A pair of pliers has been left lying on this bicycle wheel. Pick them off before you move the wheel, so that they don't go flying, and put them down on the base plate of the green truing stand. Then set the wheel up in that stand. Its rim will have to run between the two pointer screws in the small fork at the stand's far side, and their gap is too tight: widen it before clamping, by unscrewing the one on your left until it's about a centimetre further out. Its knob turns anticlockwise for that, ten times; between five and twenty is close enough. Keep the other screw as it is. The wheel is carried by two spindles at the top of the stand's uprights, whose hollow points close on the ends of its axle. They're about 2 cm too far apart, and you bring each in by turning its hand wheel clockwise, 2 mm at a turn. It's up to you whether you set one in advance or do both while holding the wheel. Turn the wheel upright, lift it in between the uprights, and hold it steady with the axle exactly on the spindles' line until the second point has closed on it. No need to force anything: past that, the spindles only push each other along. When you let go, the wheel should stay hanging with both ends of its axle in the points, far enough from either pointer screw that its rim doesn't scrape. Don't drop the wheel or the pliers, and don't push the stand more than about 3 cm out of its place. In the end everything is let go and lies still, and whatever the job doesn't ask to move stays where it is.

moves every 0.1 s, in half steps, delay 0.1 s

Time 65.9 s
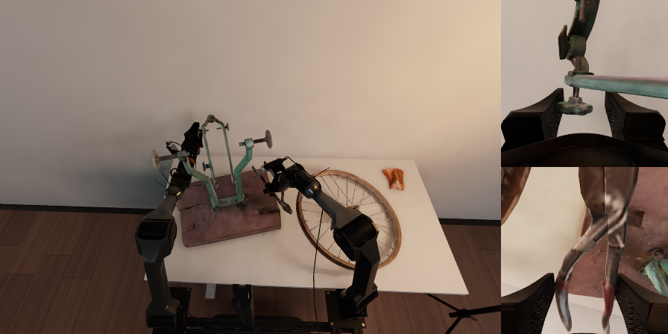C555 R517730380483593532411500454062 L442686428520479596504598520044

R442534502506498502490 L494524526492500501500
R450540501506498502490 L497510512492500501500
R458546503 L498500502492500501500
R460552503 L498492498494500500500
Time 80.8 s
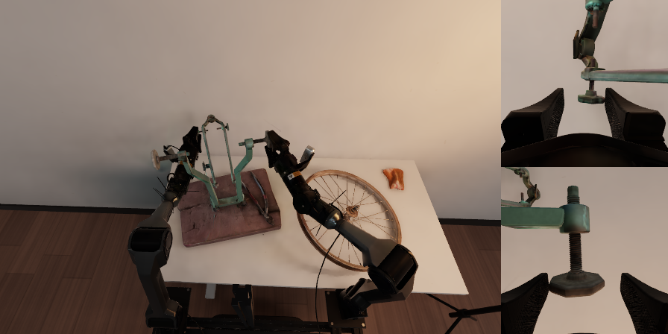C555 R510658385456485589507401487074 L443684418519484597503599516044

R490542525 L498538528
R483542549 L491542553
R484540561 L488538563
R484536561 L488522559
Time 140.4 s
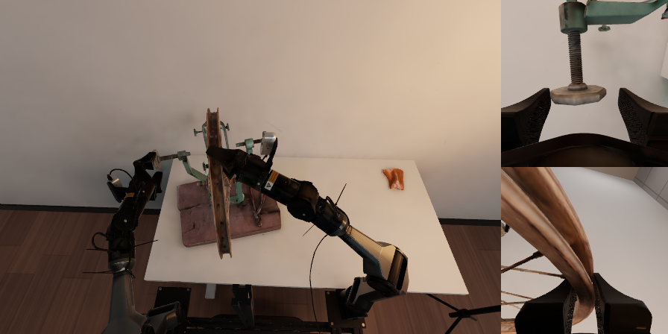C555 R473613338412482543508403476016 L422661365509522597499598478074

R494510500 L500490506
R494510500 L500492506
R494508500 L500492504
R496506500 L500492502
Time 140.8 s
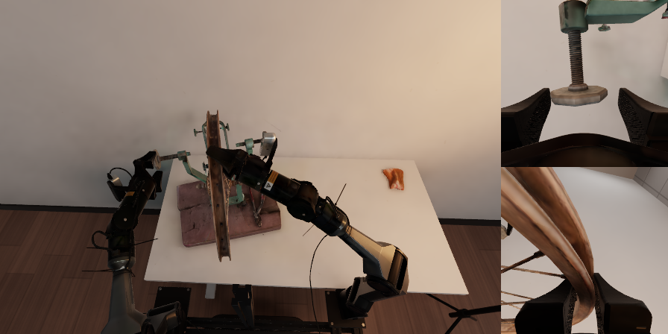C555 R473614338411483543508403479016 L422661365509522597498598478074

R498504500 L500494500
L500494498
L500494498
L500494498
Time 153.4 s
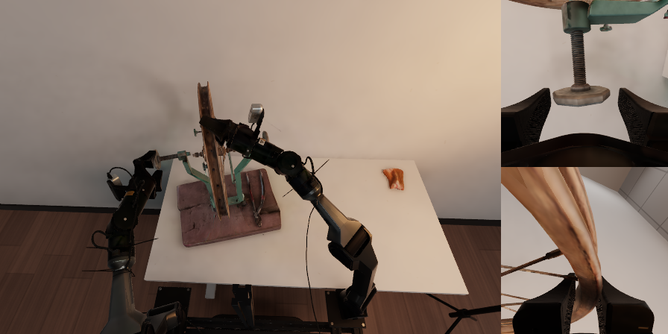C555 R466613362411471535513410459018 L422660365509521597498598479074

R501486492500490500490
R501490490500492500490
R501492490
R504492494
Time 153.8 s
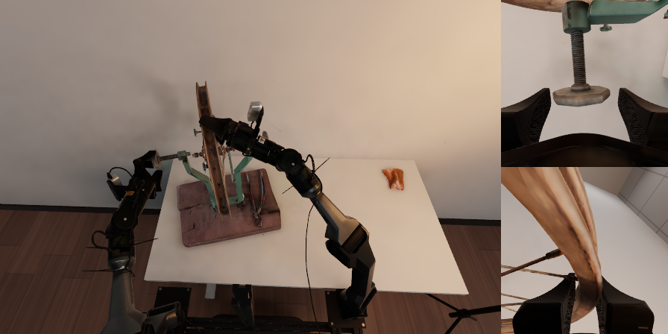C555 R466613362409472532514409460018 L422660365509521597498598479074

R504490496
R506490496
R506490494
R506490496
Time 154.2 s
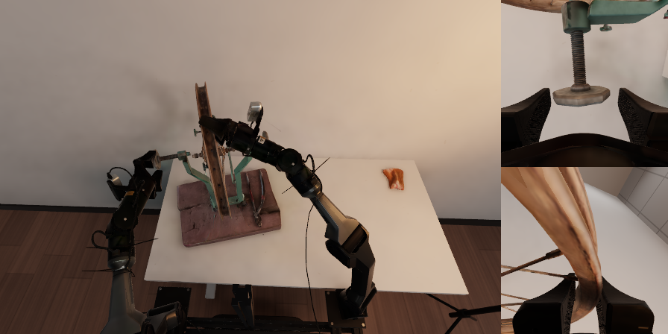C555 R465613361409472532514409460018 L422660365509521597498598479074

R506490496
R504490496
R504494498
R502496498
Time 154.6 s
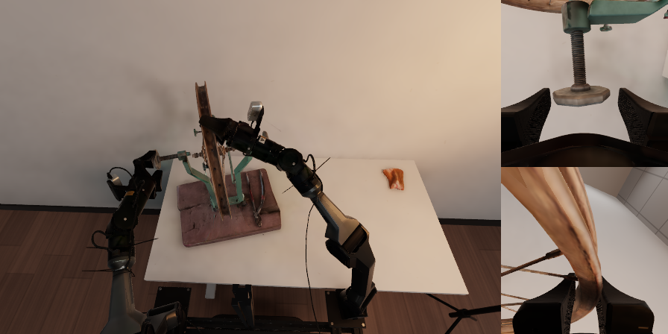C555 R466612361409472531514410460018 L422660365509521597498598479074

hold
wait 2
R498498500
R496496502
R496490500
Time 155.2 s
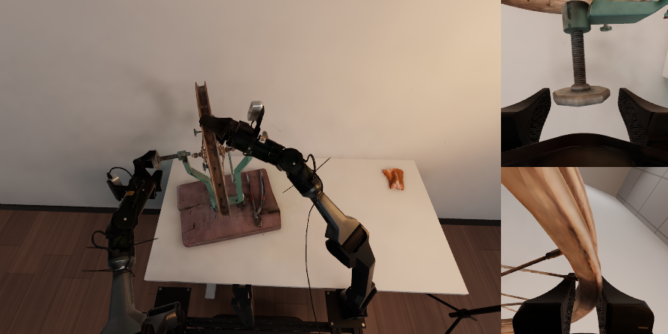C555 R466612361409471531515409460018 L422660365509521597498598479074

R496486500
R496486498
R496486500
R498492502
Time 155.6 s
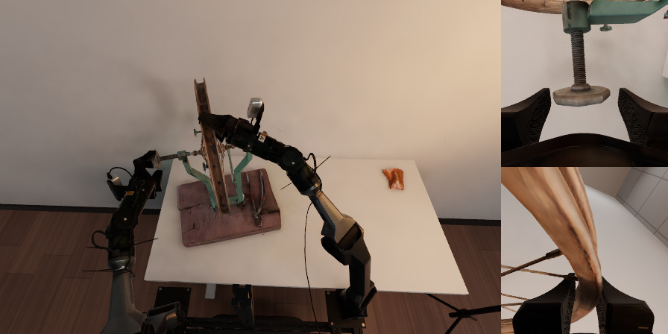C555 R466609361409472530514410459018 L422660365509521597498598479074

R498496506
R499498508
R499498508496502504490
R501496508496504506490
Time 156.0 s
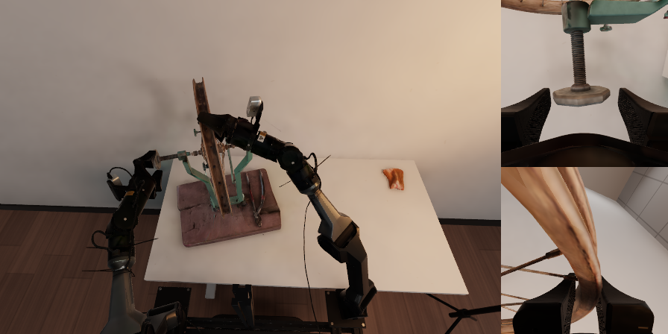C555 R465609360408473529513410459018 L422660365509521597498598479074

R501496508496504506490
R501496510496504506490
R503494508
R502494504
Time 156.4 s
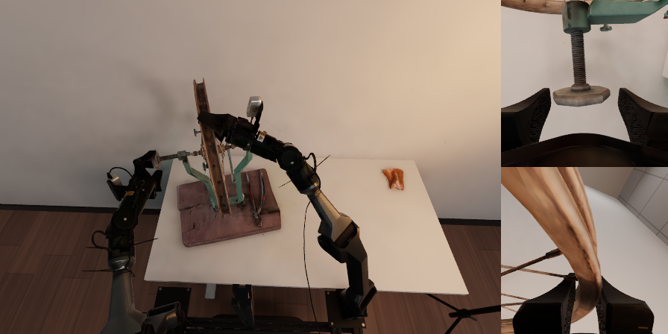C555 R465610361409473531514409461018 L422660365509521597498598479074

R500496502
hold
R500498496
R500500496
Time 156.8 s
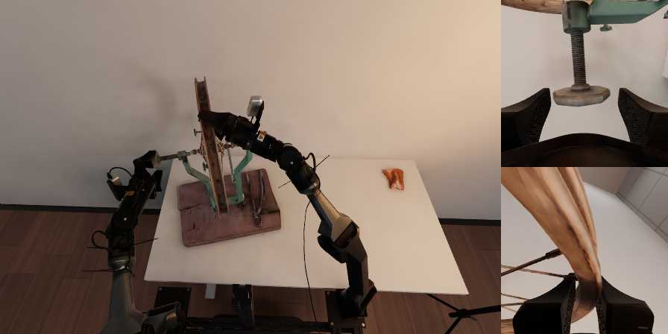C555 R466609362410471532515409461018 L422660365509521597498598479074

hold
hold
R502498498
R502498498
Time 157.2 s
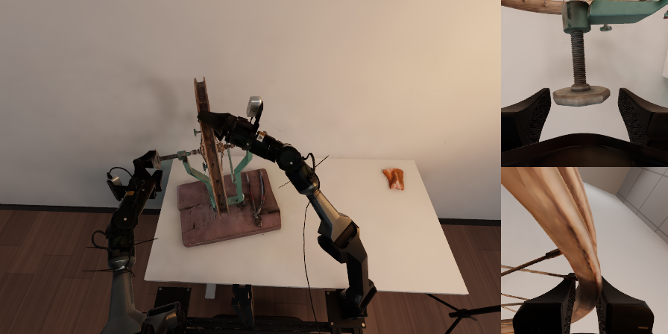C555 R465609362410472532515409461018 L422660365509521597498598479074

R502498498
R504494494 L498490502
R505492492502498500490 L498480506
R504494494 L494468530
R504496494 L488468555
R504494494 L484460563
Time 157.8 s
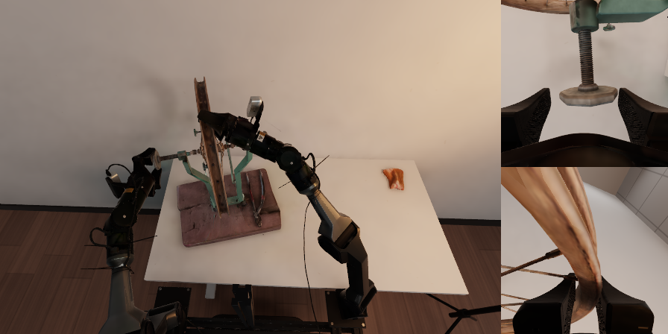C555 R465609362410471532515409461018 L421659368509523597498597477074

R506496494 L486464555
R506494494 L485468545510496497500
R506494496 L489492523514494497500
R504496498 L494518502514494499500
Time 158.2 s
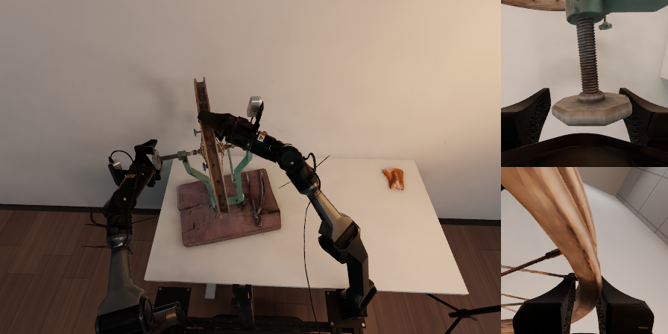C555 R466609362409472531515409460018 L420661376511528596497596473074

R504496498 L497532492512496499500
R502496500 L506538464
R502496498 L512534441
R502496498 L510522445
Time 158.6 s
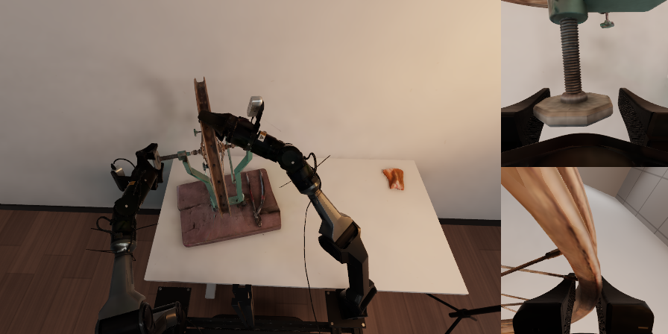C555 R466609361409472531515409460018 L420663374509520598499598480074

L511524453
L509524461492502501500
L507498480490502499500
L502470500490502499500
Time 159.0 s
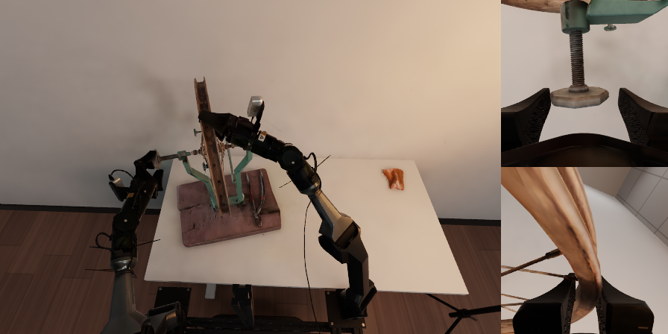C555 R466609361409472531515409460018 L422661366508517598499599483074

L494458532492502499500
L486458557494500500500
L482460563
L482466555
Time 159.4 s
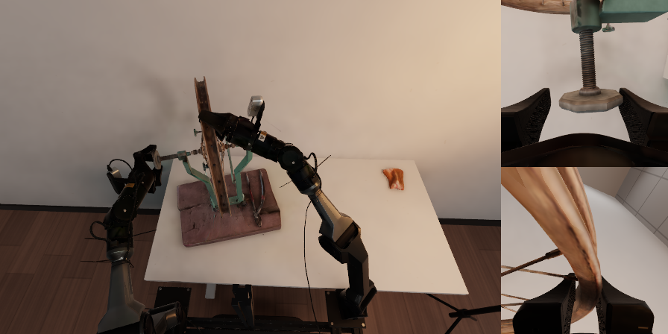C555 R466609361409472531515409460018 L422659371510525596498597475074

L483468545510496499500
L487492523514496499500
L492518503514494499500
L493532492512494499500
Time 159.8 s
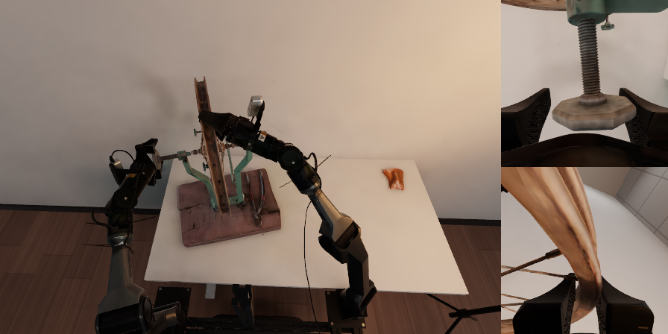C555 R466609361409472531515409460018 L420661377510524597498597476074

L504538464506496500500
L512536441
L512522445
L513524455
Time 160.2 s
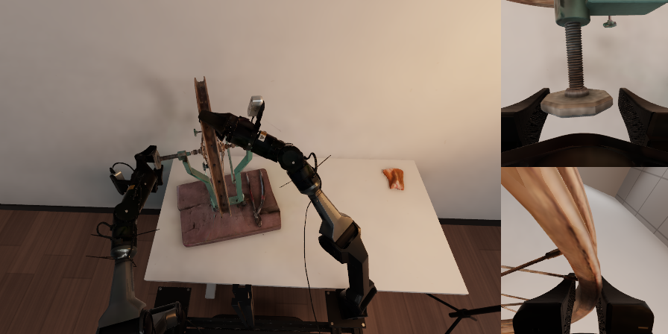C555 R466609361409472531515409460018 L421661369507517598499599483074

L511526461490504501500
L507500480490504499500
L504472500490504499500
L496458532492502501500
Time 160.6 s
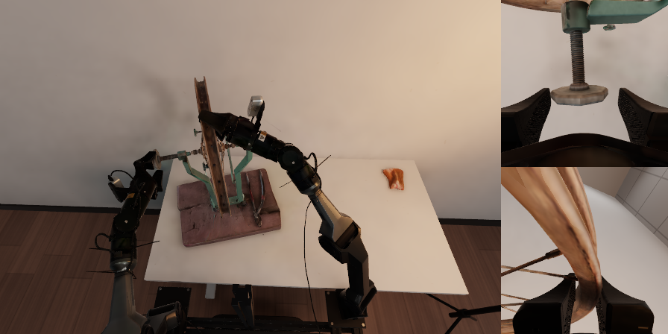C555 R466609361409472531515409460018 L423659365509519598499598481074

L486458557494500500500
L480462563
L482466555
L481468547510496499500
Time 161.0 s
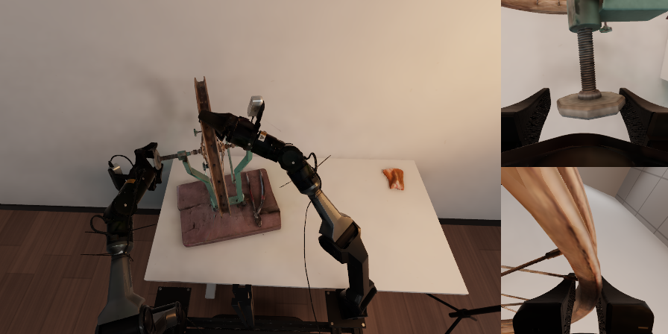C555 R466609361409472531515409460018 L421660373511527596498596473074

L485492523514494499500
L490518503514494499500
L493534490512494499500
L504540464
